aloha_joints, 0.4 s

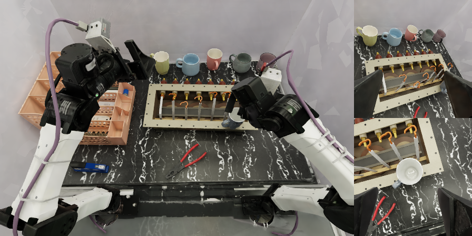R joints 40 74 87 -68 40 47, 271 -191 294, 76 -21 -61, -31 -95 -6, 91. L joints -18 70 93 -31 6 -22, 333 156 451, 90 -41 -14, -33 -86 38, 91. Camera -94 31 847, 51 2 -86, 1 -100 -2
[-0.319, 1.222, 1.621, -0.546, 0.099, -0.378, 1.00, 0.694, 1.286, 1.516, -1.181, 0.705, 0.822, 1.00]

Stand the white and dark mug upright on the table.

[-0.319, 1.222, 1.621, -0.546, 0.099, -0.378, 1.00, 0.746, 1.444, 1.564, -1.380, 0.713, 1.150, 1.00]
